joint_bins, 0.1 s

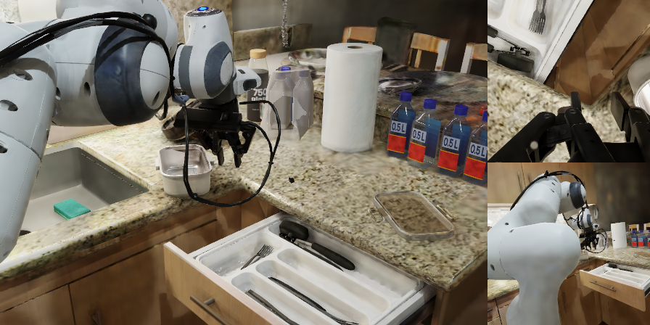R joints 32 46 -4 -69 -1 131 7, 725 393 103, 26 8 -96, -41 91 -4, 32. Camera -6 -350 553, 66 63 -40, 69 -72 0

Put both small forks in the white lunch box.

128 130 125 131 130 120 139 98
